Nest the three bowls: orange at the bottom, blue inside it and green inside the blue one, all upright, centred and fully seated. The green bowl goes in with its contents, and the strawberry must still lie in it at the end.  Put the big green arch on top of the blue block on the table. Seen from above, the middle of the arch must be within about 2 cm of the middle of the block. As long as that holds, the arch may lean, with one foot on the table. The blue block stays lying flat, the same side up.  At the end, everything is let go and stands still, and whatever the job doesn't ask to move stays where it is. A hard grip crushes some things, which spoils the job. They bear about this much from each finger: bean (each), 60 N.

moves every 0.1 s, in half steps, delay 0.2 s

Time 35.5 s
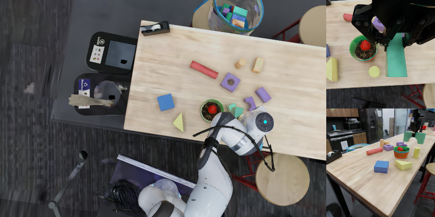C585 R576814256497600500403497524035e508708167

R352486550501528494490
R351486553501528494490
R349486557500528497490
R348484558502526499490
R347486561503526500490
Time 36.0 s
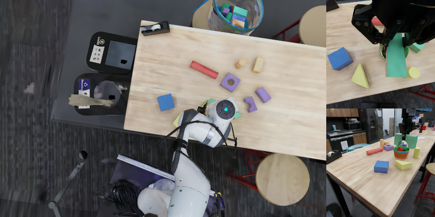C585 R549814265500600499406500534035e502708162

R347486564502524503490
R351500563502522503490
R358512563502520503490
R383528560500516503490
R407540556498514504490
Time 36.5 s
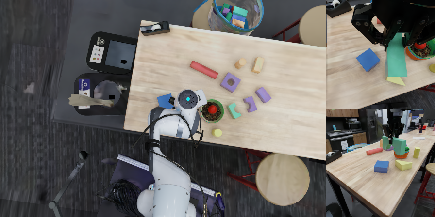C585 R518815274501600500410501543035e499708163

R438536548498512504490
R461528542499512506490
R481510535498510504490
R492498530498510504490
R495488528500508503490
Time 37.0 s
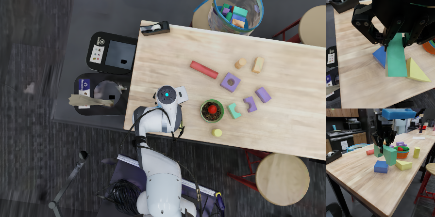C585 R503823279501600500411501545035e499708169

R496486525500508503490
R496486525500508503490
R496486525500508503490
R495488521500506503490
R498494511
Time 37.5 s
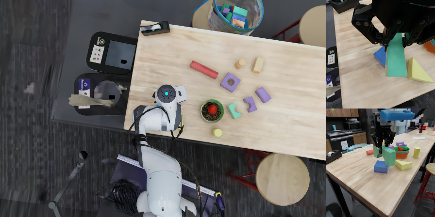C585 R502822281501600501412500547035e499708171

hold
hold
R501498494
R499498496
R499498496
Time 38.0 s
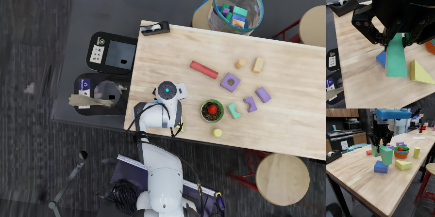C585 R502822283500600500413500549035e500708173

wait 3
R499508496
R499518496
R498528494
R497538495500502500490
R498540497
R497538500
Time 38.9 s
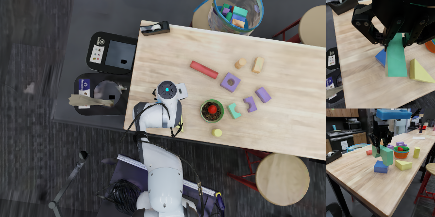C585 R502823282500600499413500549035e500708173

R498528504
R498520504
R499512506506500498490
R499510506506500498490
R499510506506500498490
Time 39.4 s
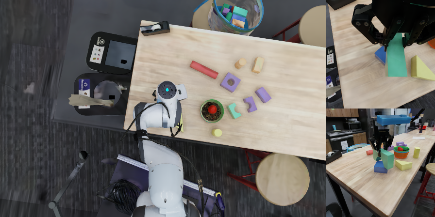C585 R501827281499600497413501549035e500708175

R501510504506500498490
R501508502
R500506500
hold
hold
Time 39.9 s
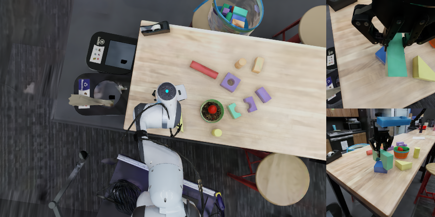C585 R501828282499600500413500550035e500708175

R503498500
R504498499
R504498499
R504498499
R504498499
R504498499
R504498499
R504498499500500500525
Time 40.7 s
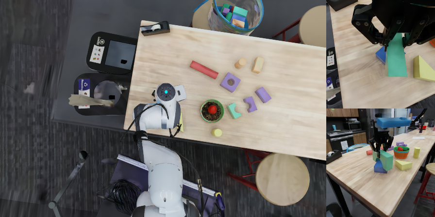C585 R501828282500600500413500549035e500708175

R503498500500500500525
R503498500500500500525
R500498500500500500519
R500498500500500500509
hold
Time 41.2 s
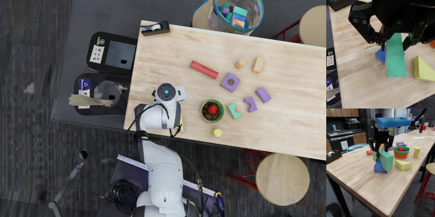C585 R501828282500600500413500550055e500708175

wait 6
R499488498
R499474498
R499444498
R500418497
R499406498
R498404497
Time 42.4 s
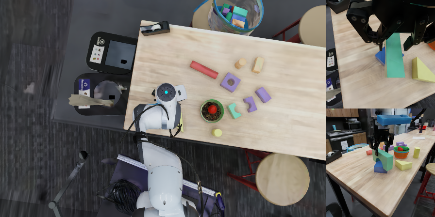C585 R502825282500600501413500550060e500708173

R498426497
R495448496
R496472498496498505500
R496488498496498505500
R494494499495498506500
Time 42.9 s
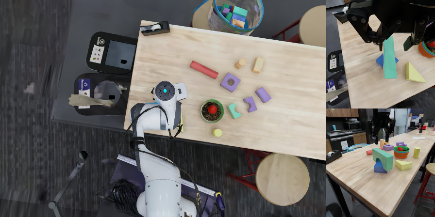C585 R502811282502600502413501550060e498708166

R494496499495498506500
R494496499496498505500
R496496501496498505500
R494498502496498505500
R495498503497498507500
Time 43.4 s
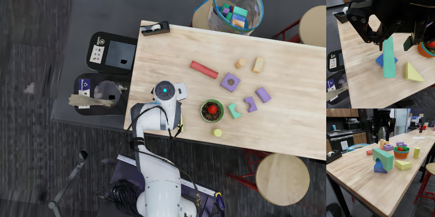C585 R502810281502600501413501550060e498708166

R495502503
R496504505
R497504502
R497504502
R496502501
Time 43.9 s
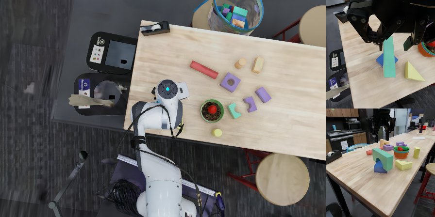C585 R502809282499600500413500549060e498708166

hold
hold
hold
hold
hold
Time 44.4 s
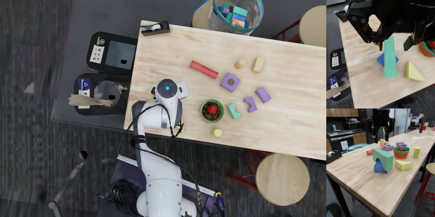C585 R501810282499600500413499549060e499708167

hold
hold
hold
hold
hold
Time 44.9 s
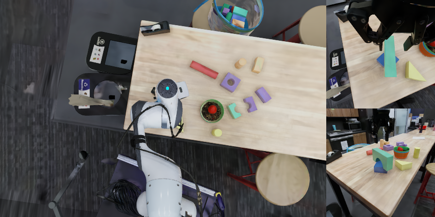C585 R501810282499600500413499549060e499708167

hold
hold
hold
hold
hold
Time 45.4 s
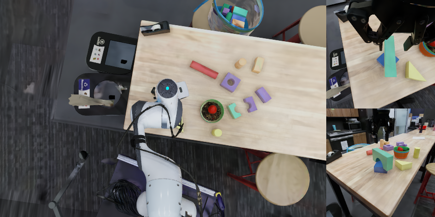C585 R501810282499600500413499549060e499708167

done
